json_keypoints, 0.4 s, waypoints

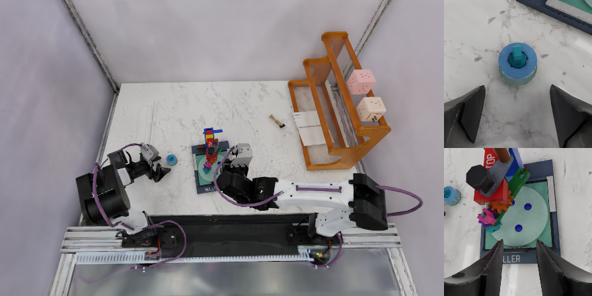R 202 14 165, 87 24 -42, 15 -96 -24, 34. L 293 281 32, 60 -72 -36, -77 -64 -1, 69. Camera -167 28 953, 50 0 -87, -1 -100 -1
{"right": {"points": [96.9, -14.4, 216.3, 197.7, 40.3, 171.7, 205.7, -11.9, 158.9]}, "left": {"points": [221.6, 367.2, 75.4, 258.6, 253.0, 31.0, 327.6, 309.8, 32.3]}}

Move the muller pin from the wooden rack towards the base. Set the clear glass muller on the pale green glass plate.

{"right": {"points": [88.7, -78.4, 193.9, 188.6, -28.0, 142.9, 195.1, -80.2, 132.3]}, "left": {"points": [221.8, 367.3, 75.6, 258.6, 252.8, 31.5, 327.7, 310.1, 31.8]}}
